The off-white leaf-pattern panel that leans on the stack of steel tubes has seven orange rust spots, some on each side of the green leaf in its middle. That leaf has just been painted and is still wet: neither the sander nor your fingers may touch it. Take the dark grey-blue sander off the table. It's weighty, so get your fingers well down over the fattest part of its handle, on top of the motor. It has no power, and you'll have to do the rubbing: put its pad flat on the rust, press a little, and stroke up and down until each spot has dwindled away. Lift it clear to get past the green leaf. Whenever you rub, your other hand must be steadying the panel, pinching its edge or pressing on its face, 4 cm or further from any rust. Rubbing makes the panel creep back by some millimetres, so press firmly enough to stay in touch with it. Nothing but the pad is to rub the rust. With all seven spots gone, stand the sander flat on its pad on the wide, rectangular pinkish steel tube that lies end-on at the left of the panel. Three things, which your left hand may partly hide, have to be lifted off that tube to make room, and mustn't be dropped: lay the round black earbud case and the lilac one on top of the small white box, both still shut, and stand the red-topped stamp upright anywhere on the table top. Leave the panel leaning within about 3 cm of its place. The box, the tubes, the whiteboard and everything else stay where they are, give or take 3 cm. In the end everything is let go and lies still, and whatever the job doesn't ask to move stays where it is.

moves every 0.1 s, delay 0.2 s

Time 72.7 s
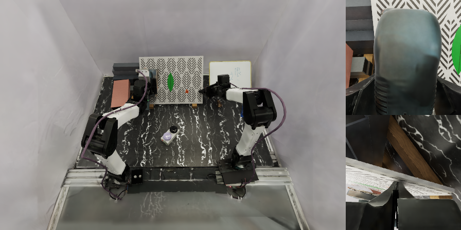C560 R545699412460563566526577442000 L461673405500522598600501499069

R501503513503503498500 L498481520516499494490
R501503513503503498500 L498480521515499495490
R502503513503503498500 L498480521514499495490
R502503513503503498500 L498482521513499495490
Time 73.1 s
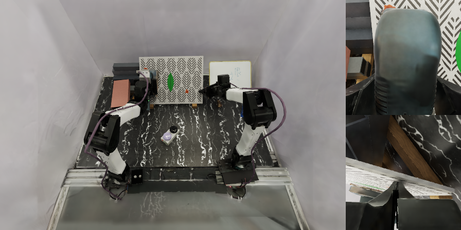C560 R545699412460563566526577442000 L461676407500522598600501500069

R501502513503503498500 L498484522511499496490
R501503513503503498500 L499487523509499497490
R502503513503503498500 L499489524508499497490
R501503513503503498500 L498492525507499497490
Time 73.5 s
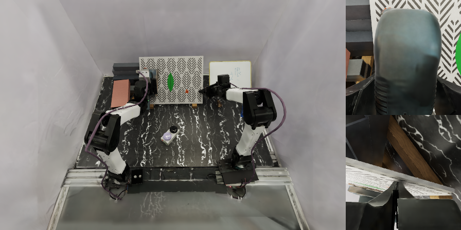C560 R545699412460563566526577442000 L461676408500520598600501499069

R502503513503503498500 L498495526505499497490
R501503513503503498500 L498498526504499498490
R502503513503503498500 L498501527503500498490
R501503513503503498500 L500500500500500500490
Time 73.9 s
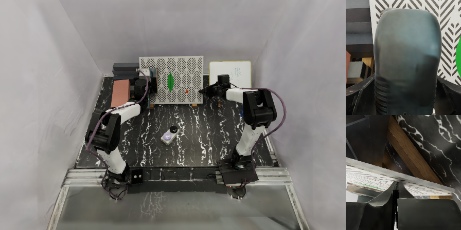C560 R545699412460563566526577442000 L461675409500521598600501500069

R502503513503503498500
R501503513503503498500
R501503513503503498500 L500502499
R501502513503503498500 L500488504507500497490
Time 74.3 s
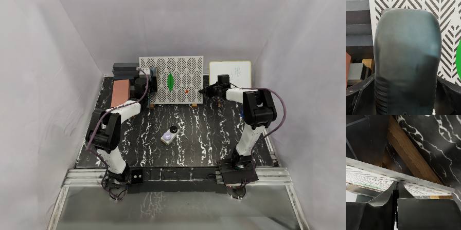C560 R545699412460563566526577442000 L461674410500521598600502500069

R502503513503503498500 L500475509514501494490
R501503513503503498500 L499482510512501495490
R501503513503503498500 L499489511510500495490
R501503513503503498500 L499490510510500496490
R502502513503503498500 L498493512509500496490
R501503513503503498500 L498497514508500496490
R502503513503503498500 L498496516507500496490
R502503513503503498500 L498496518507500496490
R501503513503503498500 L498496519506500497490
R501503513503503498500 L498495521506500497490
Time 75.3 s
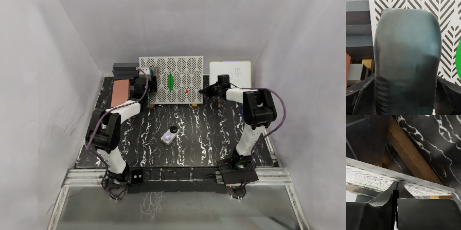C560 R545699412460563566526577442000 L461674410500521598600501499069

R502502513503503498500 L498495523505500497490
R501503513503503498500 L498495525505500497490
R501503513503503498500 L498496526505500497490
R502503513503503498500 L497496526504500497490
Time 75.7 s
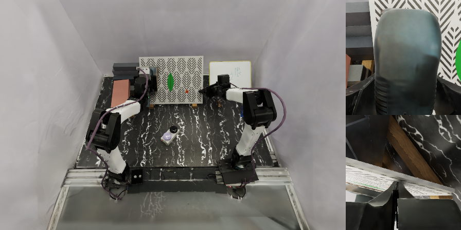C560 R545699412460563566526577442000 L461674411500521598600501499069

R501503513503503498500 L497497524504499497490
R501503513503503498500 L497499522505500497490
R501503513503503498500 L497500521505500497490
R501503513503503498500 L497501519505500497490
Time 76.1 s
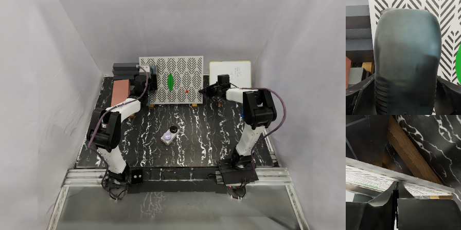C560 R545699412460563566526577442000 L461672413500522598600502500069

R502502513503503498500 L497501519505500497490
R502503513503503498500 L497502518505500497490
R501503513503503498500 L498502517505500497490
R501503513503503498500 L498502517504500497490
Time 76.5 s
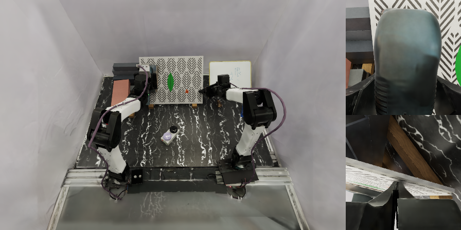C560 R545699412460563566526577442000 L461672414500521598600501500069

R501503513503503498500 L498503517504500497490
R502503513503503498500 L498503517504500497490
R502503513503503498500 L498503516504500497490
R501503513503503498500 L498503516504500497490
R501503513503503498500 L498504516504499497490
R501502513503503498500 L498504516504499497490
R501503513503503498500 L498498512505499497490
R502503513503503498500 L499493507505499497490
R502503513503503498500 L499483500507499497490
R501503513503503498500 L500473492508499497490
R502503513503503498500 L500457480509499496490
R501502513503503498500 L501442469511499496490
R502503513503503498500 L507429464514499495490
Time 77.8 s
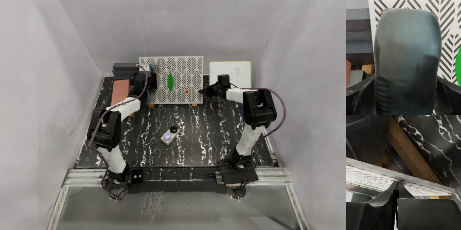C560 R545699412460563566526577442000 L461672413501522598600501499069

R501503513503503498500 L508427477518498494490
R501503513503503498500 L510428491521499492490
R502503513503503498500 L514426492522499492490
R502503513503503498500 L522434489520499492490
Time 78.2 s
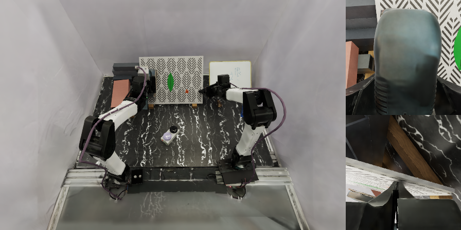C560 R545699412460563566526577442000 L460668403499527596600504500069

R502503513503503498500 L532436484519498492490
R501503513503503498500 L528438487519498491490
R501503513503503498500 L535443490518499491490
R502503513503503498500 L536450494516498490490
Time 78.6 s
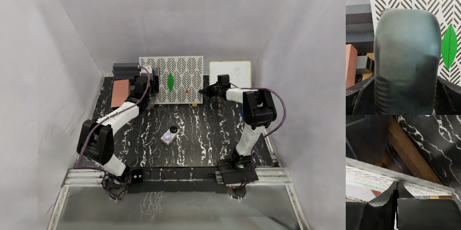C560 R545699412460563566526577442000 L466664399500525597600505499069

R502502513503503498500 L537455496515496490490
R502503513503503498500 L538457499515494490490
R502503513503503498500 L541459503515493489490
R502503513503503498500 L546461506514494488490
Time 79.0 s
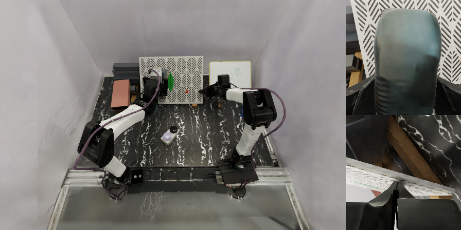C560 R545699412460563566526577442000 L478663393504524597600506495069

R501503513503503498500 L536464509513494488490
R501503513503503499500 L536468508512494488490
R502503513503503498500 L536472507511493489490
R501503513503503498500 L540473507511492489490
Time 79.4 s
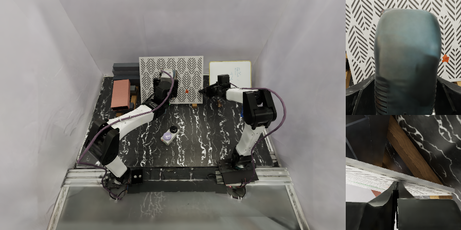C560 R545699412460563566526577442000 L492662390505522597600506493069

R501503513503503498500 L532473508510492489490
R501503513503503498500 L535475507510493489490
R502503513503503498500 L538478506509493489490
R502503513503503498500 L540480507508492489490
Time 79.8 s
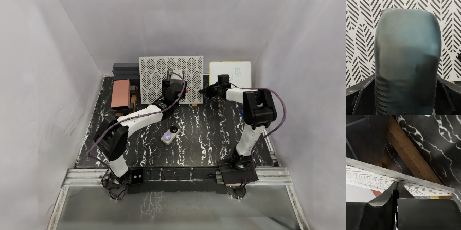C560 R545699412460563566526577442000 L501663390504522598600506495069

R501503513503503498500 L540488511508493489490
R502503513503503498500 L536494513507494490490
R502503513503503498500 L528496515507493490490
R501503513503503498500 L520496518508492490490
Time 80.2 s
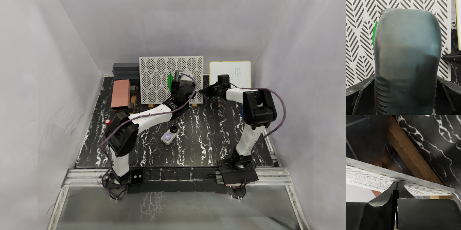C560 R545699412460563566526577442000 L515666390505521598600505494069

R502503513503503498500 L513491519508492490490
R502503513503503498500 L508484520510491489490
R501503513503503498500 L506476519511491488490
R502503513503503498500 L504468517512491487490
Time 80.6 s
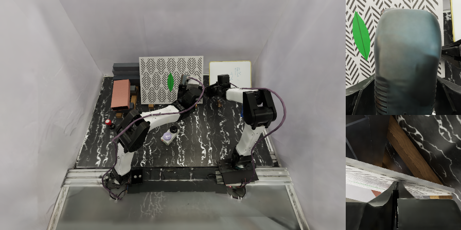C560 R545699412460563566526577442000 L522675391506525597599508492069

R501503513503503498500 L502466517512491486490
R501503513503503498500 L501466518513491486490
R502503513503503498500 L500468519513491486490
R501503513503503498500 L499471521512491487490
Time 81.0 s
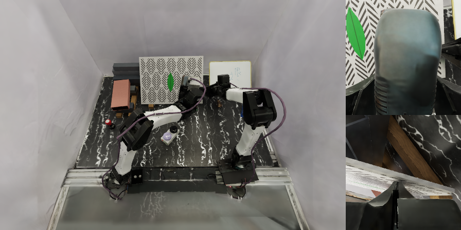C560 R545699412460563566526577442000 L523678393506526596599508492069

R502502513503503498500 L498474521512492488490
R502503513503503498500 L498472519512492488490
R501503513503503498500 L499469517512492488490
R501503513503503498500 L500466514512493487490
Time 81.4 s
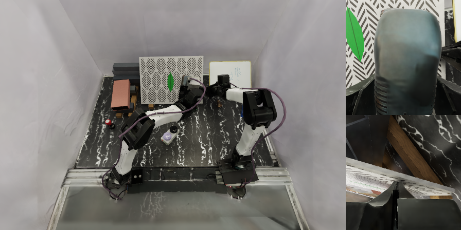C560 R545699412460563566526577442000 L523680395505525597599507493069

R502503513503503498500 L502465513512493487490
R501502513503503498500 L502464512512493487490
R502503513503503498500 L502465512512493488490
R502503513503503498500 L501466512511494488490
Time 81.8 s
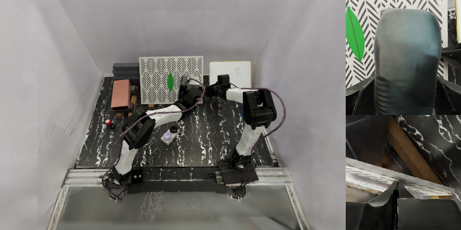C560 R545699412460563566526577442000 L523680395504525597600507494069

R502503513503503498500 L501469510511494489490
R502503513503503498500 L501475508509496490490
R501503513503503498500 L502480506508498491490
R502502513503503498500 L504484505507500492490
